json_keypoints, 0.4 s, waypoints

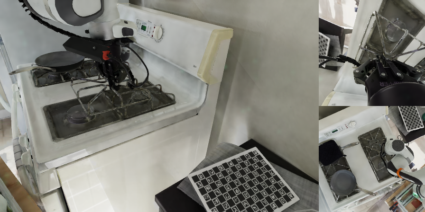R 448 37 97, 10 4 -99, -12 99 3, 16. Camera 70 -466 410, 66 53 -53, 65 -76 4
{"arm": {"points": [436.3, 32.3, 216.4, 450.3, 19.6, 96.5, 446.0, 55.3, 97.6]}}

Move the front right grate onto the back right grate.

{"arm": {"points": [560.3, -21.1, 209.1, 567.0, -15.6, 89.0, 564.4, 4.1, 91.4]}}
